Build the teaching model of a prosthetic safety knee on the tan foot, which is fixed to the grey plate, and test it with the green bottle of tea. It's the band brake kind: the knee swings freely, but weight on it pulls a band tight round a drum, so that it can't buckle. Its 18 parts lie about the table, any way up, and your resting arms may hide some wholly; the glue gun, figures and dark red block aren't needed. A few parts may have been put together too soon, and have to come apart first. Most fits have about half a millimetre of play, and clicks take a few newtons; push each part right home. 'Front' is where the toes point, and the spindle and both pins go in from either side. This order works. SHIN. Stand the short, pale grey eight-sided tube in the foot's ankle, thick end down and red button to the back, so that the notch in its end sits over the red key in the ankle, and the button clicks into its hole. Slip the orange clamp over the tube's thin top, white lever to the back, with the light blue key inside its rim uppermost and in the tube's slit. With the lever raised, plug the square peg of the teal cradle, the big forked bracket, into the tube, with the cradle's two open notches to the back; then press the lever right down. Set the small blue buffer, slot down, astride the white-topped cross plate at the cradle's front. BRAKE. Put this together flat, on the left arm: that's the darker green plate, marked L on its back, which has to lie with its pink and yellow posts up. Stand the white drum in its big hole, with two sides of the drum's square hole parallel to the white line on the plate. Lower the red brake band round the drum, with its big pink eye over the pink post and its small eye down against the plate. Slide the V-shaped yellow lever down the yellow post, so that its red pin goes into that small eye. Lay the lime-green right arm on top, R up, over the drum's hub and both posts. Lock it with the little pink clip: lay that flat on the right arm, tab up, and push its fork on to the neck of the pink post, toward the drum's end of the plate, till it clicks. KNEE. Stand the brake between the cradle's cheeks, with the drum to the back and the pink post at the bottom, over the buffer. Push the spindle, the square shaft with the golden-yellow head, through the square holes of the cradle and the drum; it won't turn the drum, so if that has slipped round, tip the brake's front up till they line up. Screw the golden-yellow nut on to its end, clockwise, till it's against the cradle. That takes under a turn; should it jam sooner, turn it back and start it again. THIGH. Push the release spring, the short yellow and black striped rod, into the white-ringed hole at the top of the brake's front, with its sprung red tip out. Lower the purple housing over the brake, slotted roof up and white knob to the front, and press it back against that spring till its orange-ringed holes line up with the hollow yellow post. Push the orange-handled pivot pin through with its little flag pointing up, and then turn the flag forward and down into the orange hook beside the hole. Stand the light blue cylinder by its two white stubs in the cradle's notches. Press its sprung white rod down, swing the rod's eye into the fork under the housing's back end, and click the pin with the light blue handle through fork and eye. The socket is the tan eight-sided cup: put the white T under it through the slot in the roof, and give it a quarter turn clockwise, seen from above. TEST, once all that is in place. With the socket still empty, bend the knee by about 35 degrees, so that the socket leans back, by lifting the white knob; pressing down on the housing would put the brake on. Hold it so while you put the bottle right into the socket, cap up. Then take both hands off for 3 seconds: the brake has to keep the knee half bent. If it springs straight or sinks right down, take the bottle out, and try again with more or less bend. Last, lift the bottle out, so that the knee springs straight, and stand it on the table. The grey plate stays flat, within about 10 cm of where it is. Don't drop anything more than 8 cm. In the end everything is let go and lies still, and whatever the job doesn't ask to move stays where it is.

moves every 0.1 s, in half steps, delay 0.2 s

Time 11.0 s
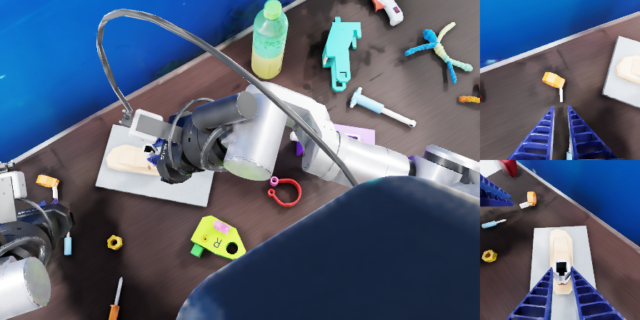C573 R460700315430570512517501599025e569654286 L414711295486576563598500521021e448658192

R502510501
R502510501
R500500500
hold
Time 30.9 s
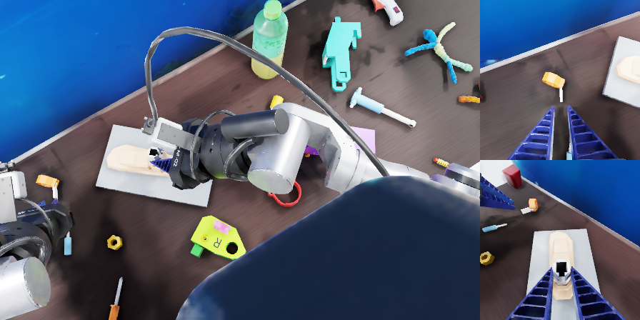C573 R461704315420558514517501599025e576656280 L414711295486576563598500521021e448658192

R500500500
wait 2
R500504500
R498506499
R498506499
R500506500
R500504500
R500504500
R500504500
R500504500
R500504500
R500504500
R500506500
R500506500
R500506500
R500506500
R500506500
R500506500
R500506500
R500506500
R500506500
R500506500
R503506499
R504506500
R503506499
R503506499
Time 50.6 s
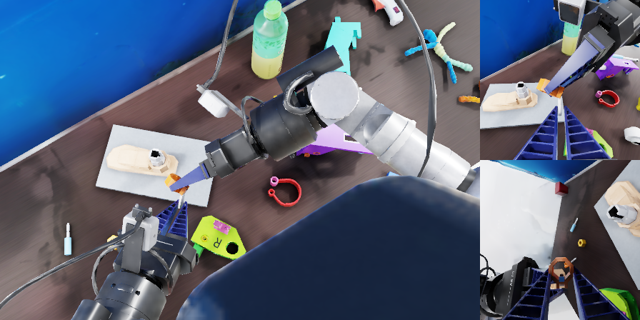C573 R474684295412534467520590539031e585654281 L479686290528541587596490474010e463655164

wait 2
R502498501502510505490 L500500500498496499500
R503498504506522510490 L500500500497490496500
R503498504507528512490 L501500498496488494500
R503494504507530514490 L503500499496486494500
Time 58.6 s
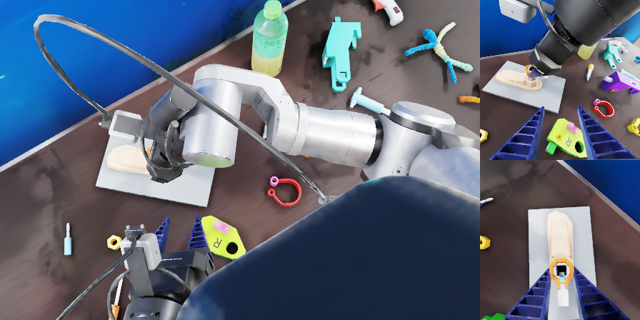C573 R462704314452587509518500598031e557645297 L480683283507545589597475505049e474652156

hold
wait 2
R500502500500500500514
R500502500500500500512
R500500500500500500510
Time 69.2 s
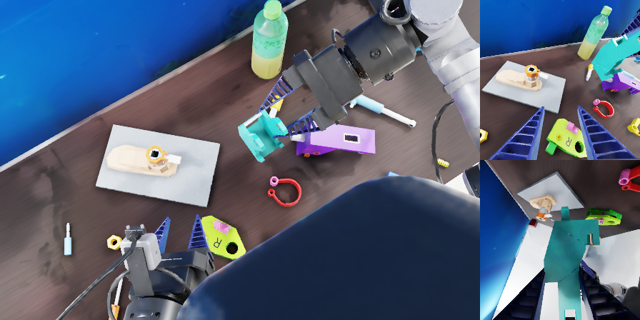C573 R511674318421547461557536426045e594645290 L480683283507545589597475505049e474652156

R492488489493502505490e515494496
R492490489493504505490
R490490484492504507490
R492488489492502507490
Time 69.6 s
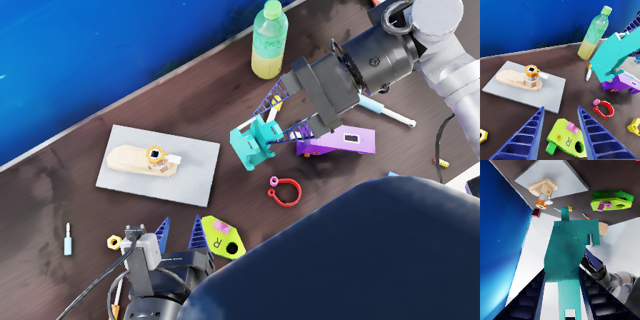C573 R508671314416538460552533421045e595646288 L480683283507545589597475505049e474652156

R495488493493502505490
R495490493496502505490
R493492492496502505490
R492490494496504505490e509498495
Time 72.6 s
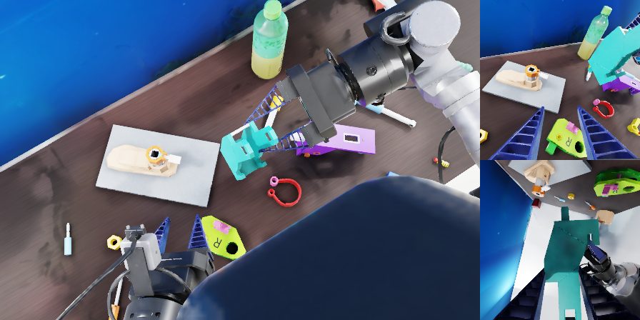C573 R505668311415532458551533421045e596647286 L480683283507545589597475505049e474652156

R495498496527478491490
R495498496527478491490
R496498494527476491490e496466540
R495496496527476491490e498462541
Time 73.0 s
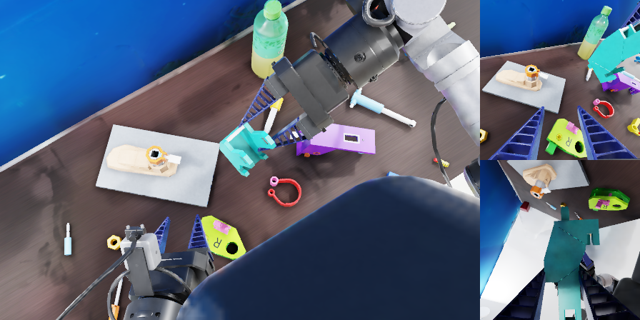C573 R504667310423544453564542435045e594643293 L480683283507545589597475505049e474652156

R496498498527478491490
R495498497527478491490
R497500496514486493490
R499500497505496498490
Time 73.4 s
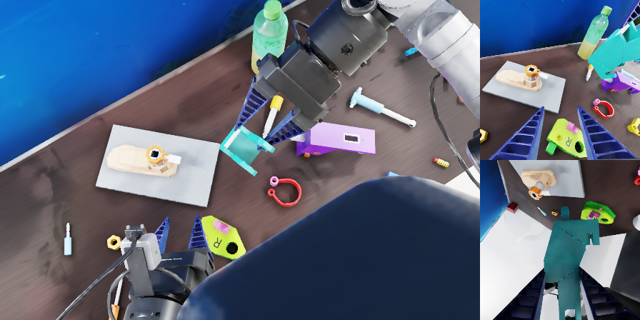C573 R504666310436560452577548458045e592636301 L480683283507545589597475505049e474652156

R503506499
R502504501
hold
hold
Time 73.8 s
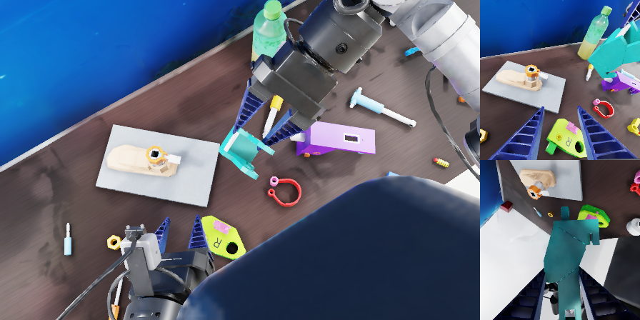C573 R503666309439563452579549464045e591635303 L480683283507545589597475505049e473652156

R476504484 L483498512
R451504468 L465498521500500496500
R445500458497496501490 L461498521
R445500462 L474498512496496489500
R441502461 L488494506496494480500
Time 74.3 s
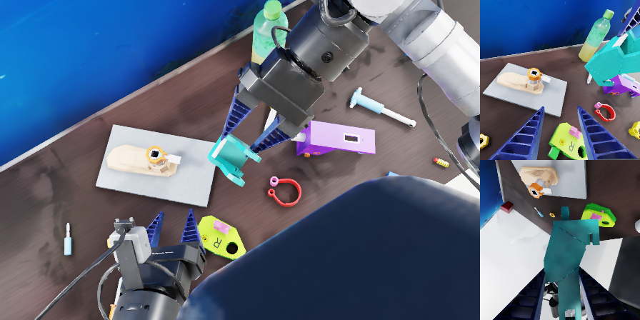C573 R499667307439563453579548462045e589636303 L477682285508545589596473505049e470653158

R446500461 L492492503498496481500
R471498477 L498490499496496476500
R490498493 L502488496493494468500
L503484495495492464500
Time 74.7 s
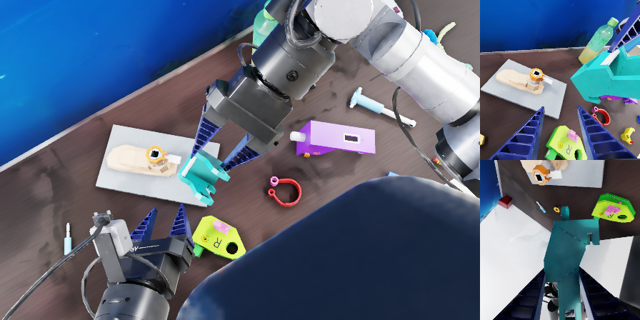C573 R488667299439563451579548463045e583639303 L474681287512546588591461508049e465654160

L503484495495492464500
L503488495495492464500
L503486495494492466500
L503488495495492464500
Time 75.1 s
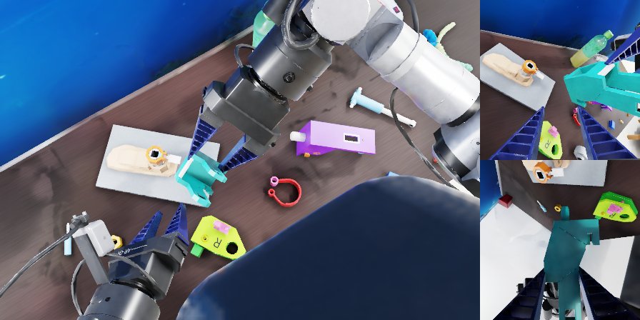C573 R487667299439563451579549463045e582639303 L476678286519545587577438515049e463653160

L505486494495492464500
L503488495493492463500
L503490493493492463500
L501490494492492465500
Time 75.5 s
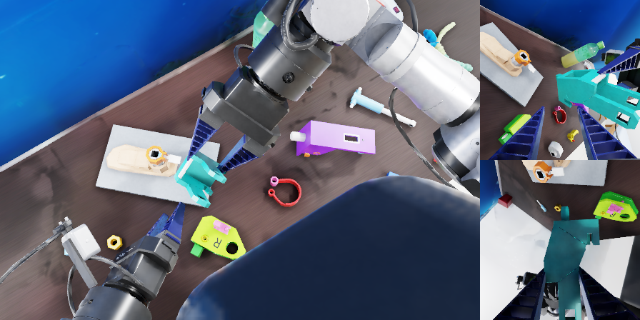C573 R487667299439563451579549463045e582639303 L477675285525543587560423520049e462653160

L503490493493492463500
L505488494493492463500e515502496
L503490493493490463500e520502496
L503488495493490463500
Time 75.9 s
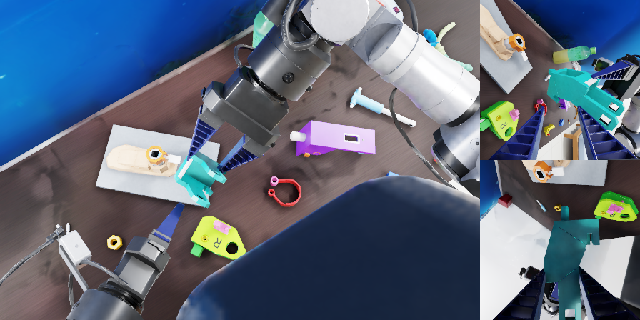C573 R487667299439563451579549463045e582639303 L479672284533539586533410528049e462652159

L503490495493492463500
L504488495496492463500
L505490494494492462500
L503488493493490463500
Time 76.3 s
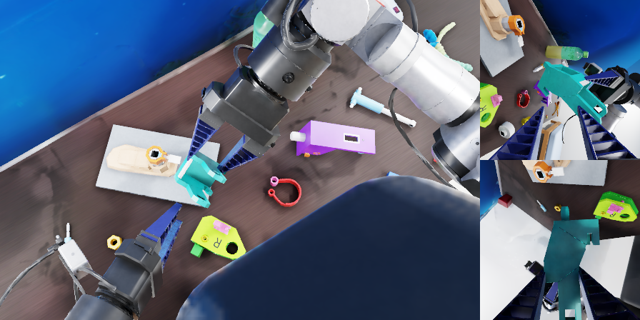C573 R487667299439563451579549463045e582639303 L480669282538533587506406533049e465653159

L503488495493492463500
L505488494494492462500
L505490494493492463500
L505488494493492463500
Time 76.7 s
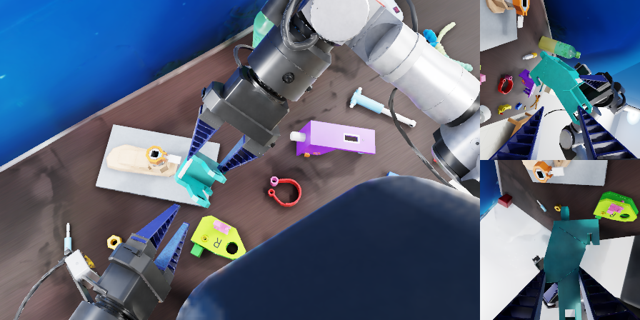C573 R487667299439563451579549463045e582639303 L481666281541526587479409536049e468652157

L504486495494492462500
L505488494494490462500
L503490493493490463500
L505488494493492463500e511492487
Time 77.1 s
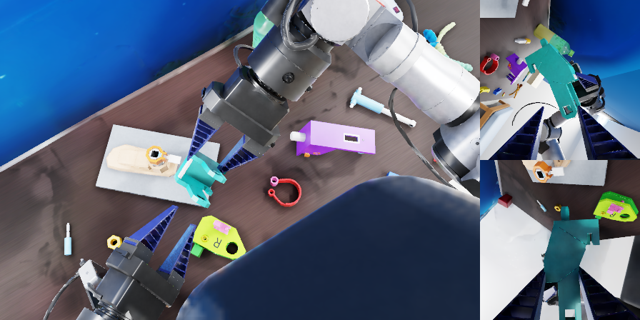C573 R487667299439563451579548463045e582639303 L483663280542518589453420538049e472652156

L504488495494492462500e507490486
L508490497495492464500
L509492500494492466500
L512494508496496476500
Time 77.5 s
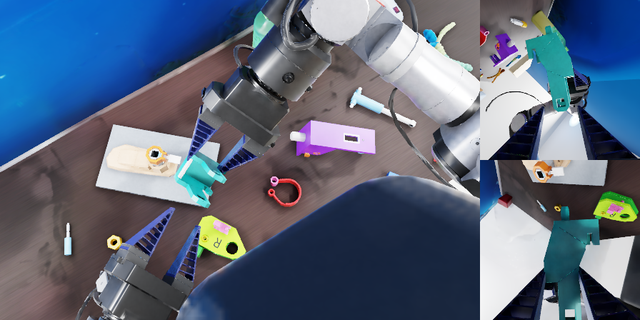C573 R487667299439563451579548463045e582639303 L484660279541511591432437538049e475651154

L509498513499498488500e488502503
L506498516e480502504
L507500512499500497500
L507500512
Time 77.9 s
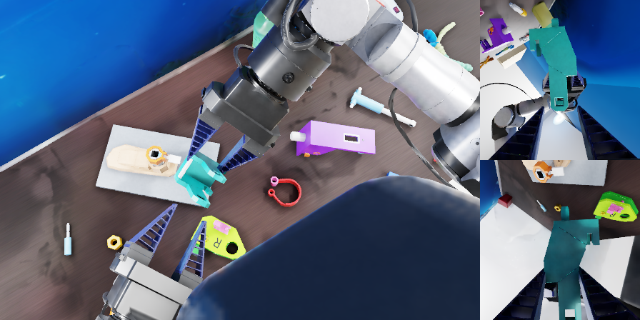C573 R487667299439563451579548463045e582639303 L485659281539507592423449537049e476651154

L506500510499500497500
L506498512500500496500
L504500511
L502500505e487500500
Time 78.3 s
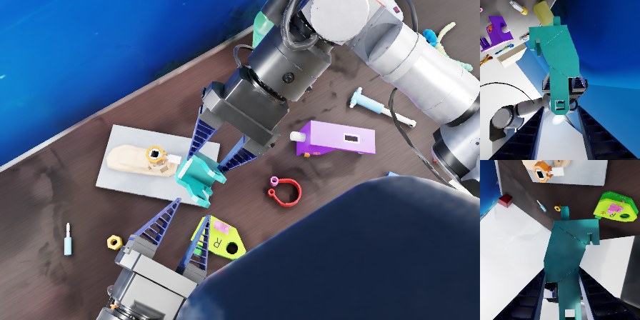C573 R487667299439563451579548463045e582639303 L486659283539507592422450537049e475651155

Le487496496
hold
hold
hold
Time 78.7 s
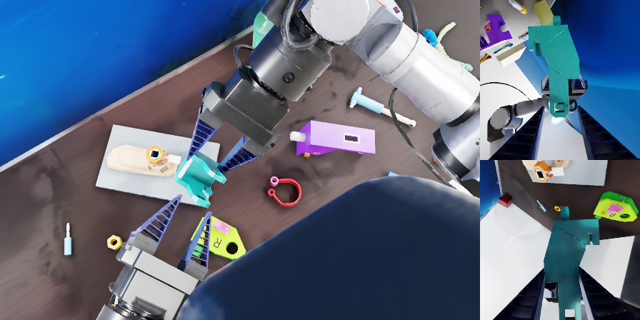C573 R487667299439563451579548463045e582639303 L487659284539507592421451537049e473652156

L507504517505502494500
L515510534511504490500
L517510539508502493500
L515506534
L512500526e472508517
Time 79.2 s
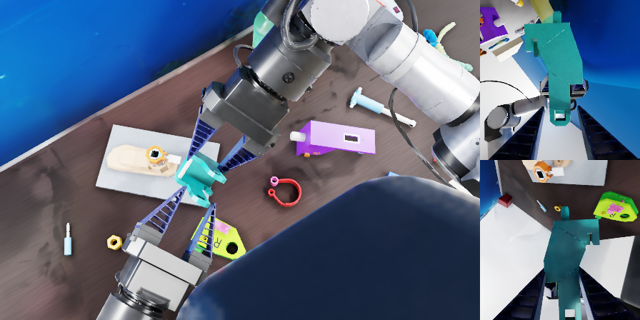C573 R487667299439563451579548463045e582639303 L488660287541501591420452536049e475654160

L507500514e466502506
L508504511
L507502512
L507500514
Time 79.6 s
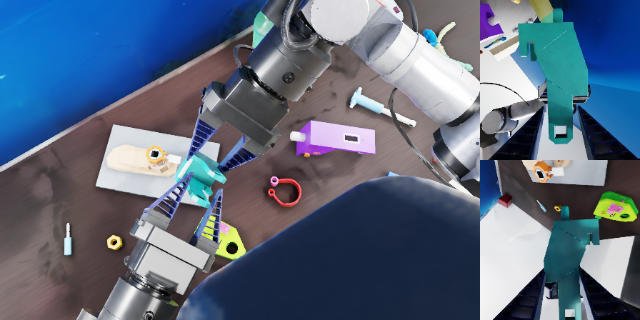C573 R487667299439563451579548463045e582639303 L490661293541500591420452536049e471656164

L505500513
L505500513e480502510
L505500513e475502510
L506502510
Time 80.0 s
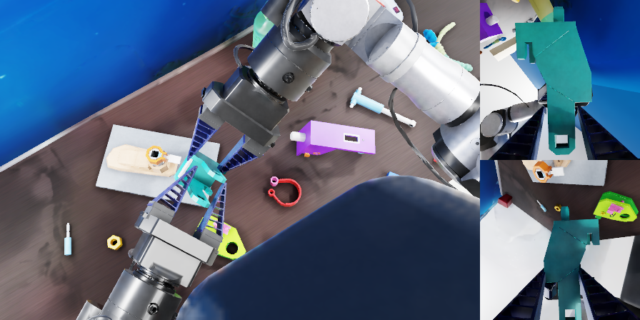C573 R487667299439563451579548463045e582639303 L492661295541500591420452536049e470657166

L505502504500502500460
L502502501500500500460
L500500500500500500464
L500500500500500500472
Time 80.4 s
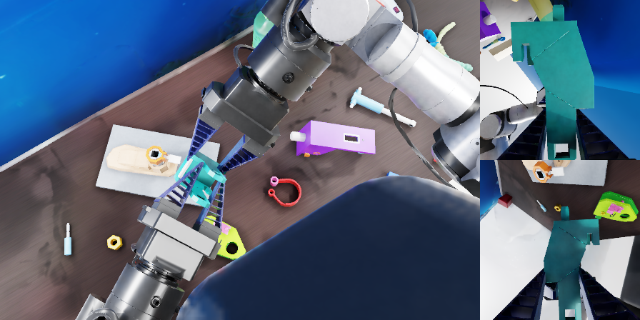C573 R487667299439563451579548463045e582639303 L492661297541500591420452536032e468657167

L500500500500500500472
L500500500500500500472
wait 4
R500500500500500500518
R500500500500500500518
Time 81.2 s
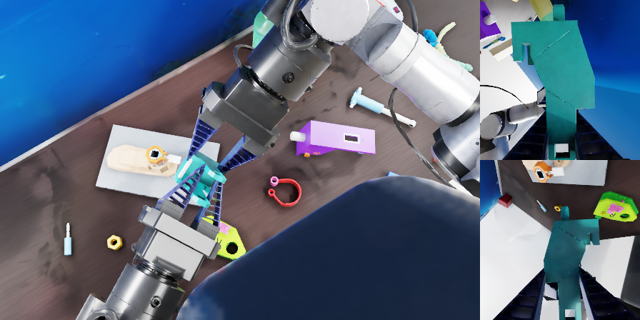C573 R487667299439563451579548463045e582639303 L493661297541500591420452536028e468657167

R500500500500500500516
hold
hold
hold
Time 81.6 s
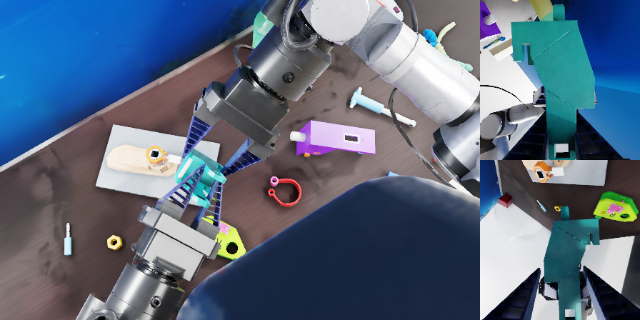C573 R487667299439563451579548463061e582639303 L493661297541500591420452536028e468657167

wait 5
R510492507
R520482514
R525476521
R524476520
R514486513
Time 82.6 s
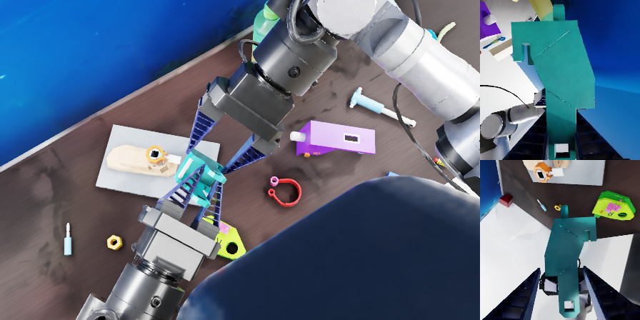C573 R489664300439562451579548463061e583638303 L493661297541500591420452536028e468657167

R506496505
hold
hold
hold
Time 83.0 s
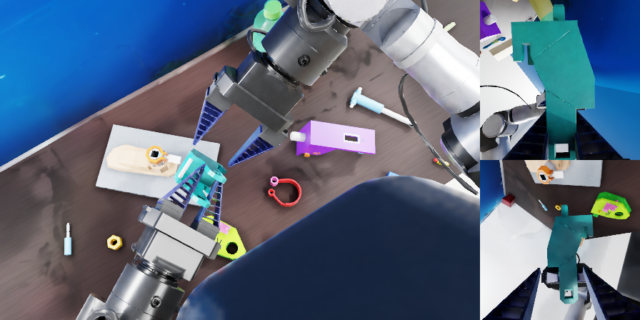C573 R491662302439563451579549463061e584636304 L493661297541500591420452536028e467657167

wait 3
L477508498489492490490
L454518498479486483490
L447516514476484484490
L450508534476484484490
L455498547481484484490
L452498554479484483490
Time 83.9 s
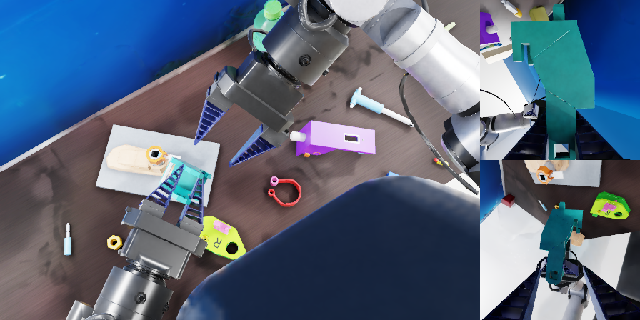C573 R491662302439563451579548463061e584636304 L484665299532510594411468534028e463656167

L468496535487490489490
L466496535489488490490
L460504541482486487490
L466496535487490489490e496508540
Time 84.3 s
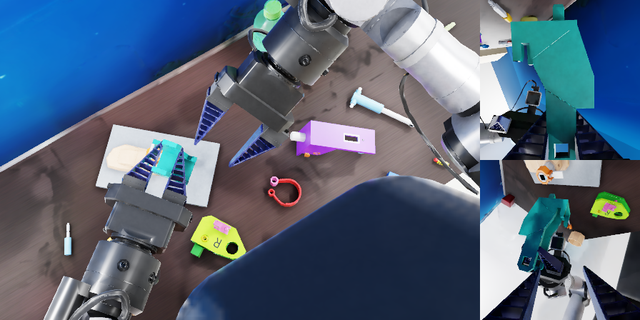C573 R491662302439563451579548463061e584636304 L476665307525519595406482529028e465659174

L471500528490492493490e476504531
L473506529487492494490
L475502528488492492490
L476500522492492494490e479500525
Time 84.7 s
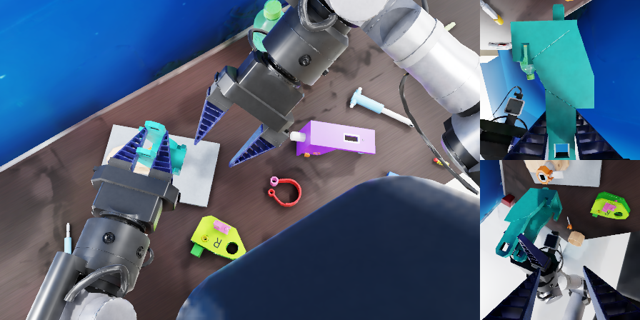C573 R491662302439563451579548463061e584636304 L471666313521526594403491524028e466661182

L481508516494494495490e467496513
L490510511496496498490
L491510509496498498490
L492508507496498498490e473496505
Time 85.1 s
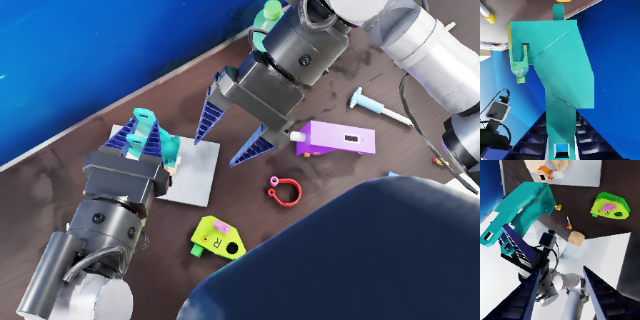C573 R491662302439563451579548463061e584636304 L466667318517532593402498519028e463662188

L491508509496498498490e467494504
L494510508496498500490
L492510507
L496506505e482496500
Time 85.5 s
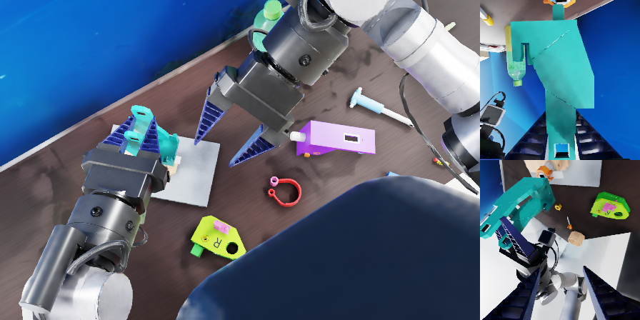C573 R491662302439563451579548463061e584636304 L465669320516534593402500517028e460661189

L496500503e483496499
hold
hold
hold
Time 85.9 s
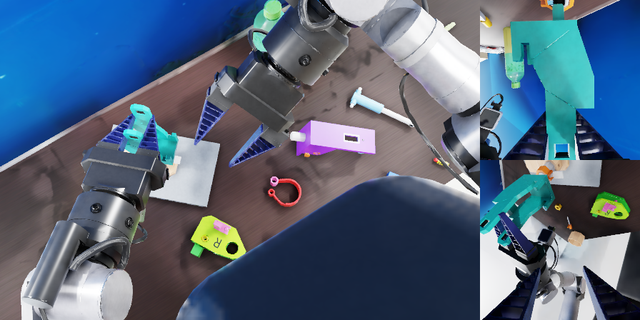C573 R491662302439563451579548463061e584636304 L464670321516535592401501517028e458661189

R496512503513494504460
R492524507529488509460
R488528506535484510460
R489528504533484509470
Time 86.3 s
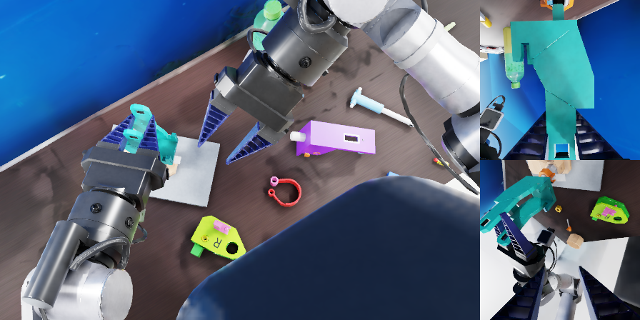C573 R491663303439565454579553469040e584636304 L464670321516535592401501517028e458661189

R488526503533484509482
R488528503535484510500
R488526503535484510500
R488528501533484509500
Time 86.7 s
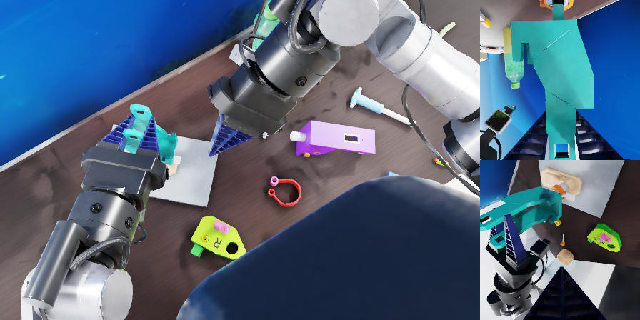C573 R490668304439570463578562490000e585637304 L464670321516535592401500517028e458661189

R488526503532482511500
R488528501532482511500
R488528503535484510500
R487526500535484510500
